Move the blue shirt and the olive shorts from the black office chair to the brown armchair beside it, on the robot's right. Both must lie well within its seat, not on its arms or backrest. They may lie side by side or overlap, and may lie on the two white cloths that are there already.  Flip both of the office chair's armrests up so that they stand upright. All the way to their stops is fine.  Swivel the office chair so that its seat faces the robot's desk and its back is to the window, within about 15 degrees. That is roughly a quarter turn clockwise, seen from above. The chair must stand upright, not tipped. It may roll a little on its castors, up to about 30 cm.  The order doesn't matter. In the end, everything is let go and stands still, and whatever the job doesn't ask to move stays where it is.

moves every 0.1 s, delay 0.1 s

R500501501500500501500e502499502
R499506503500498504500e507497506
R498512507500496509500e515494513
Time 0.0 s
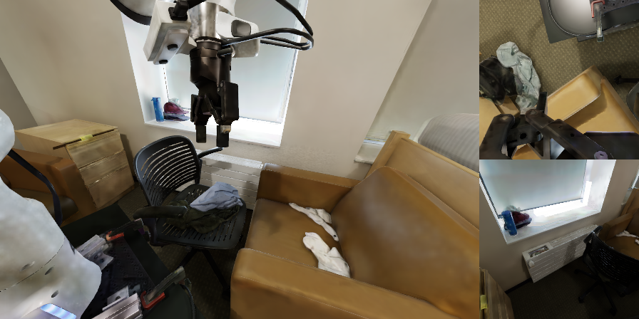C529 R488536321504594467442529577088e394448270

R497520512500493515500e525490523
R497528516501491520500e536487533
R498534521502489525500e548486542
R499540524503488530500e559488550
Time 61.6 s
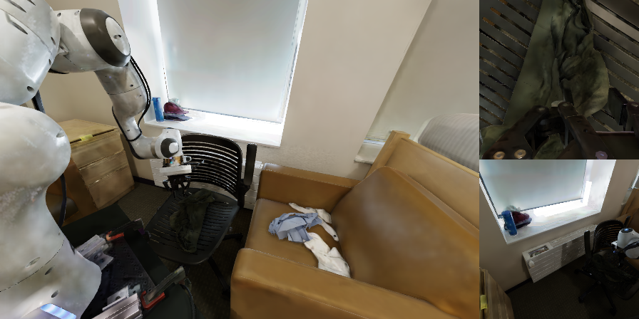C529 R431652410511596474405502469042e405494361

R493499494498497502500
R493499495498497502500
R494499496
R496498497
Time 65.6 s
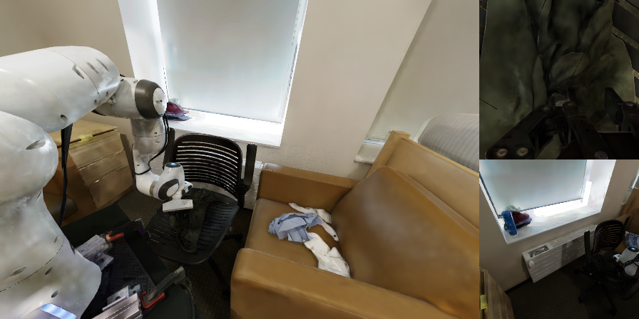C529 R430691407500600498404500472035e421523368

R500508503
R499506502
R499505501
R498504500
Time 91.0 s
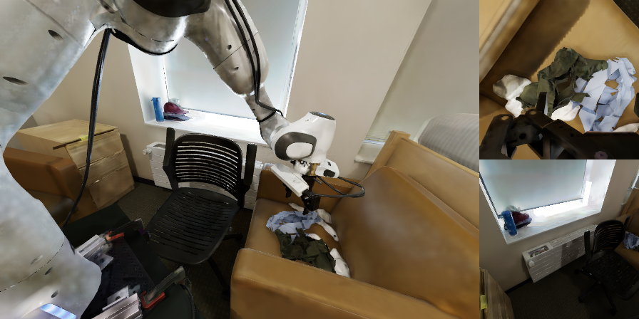C529 R563610360505600502458500591089e465479332

done
